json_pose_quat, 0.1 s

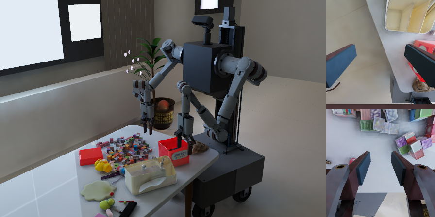R 380 -103 82, -1 -1 -100, 33 -94 1, 37. L 469 392 183, 1 0 -100, -3 -100 0, 78. Camera 1330 1483 915, -52 -78 -34, -83 56 0
{"right": {"position": [0.380, -0.103, 0.082], "rotation": [0.005, 0.986, 0.167, -0.007], "gripper": 0.037}, "left": {"position": [0.469, 0.392, 0.183], "rotation": [0.002, 1.000, -0.014, 0.003], "gripper": 0.078}}

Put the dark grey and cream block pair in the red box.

{"right": {"position": [0.411, -0.135, 0.076], "rotation": [0.005, 0.972, 0.235, -0.007], "gripper": 0.038}, "left": {"position": [0.469, 0.392, 0.184]}}
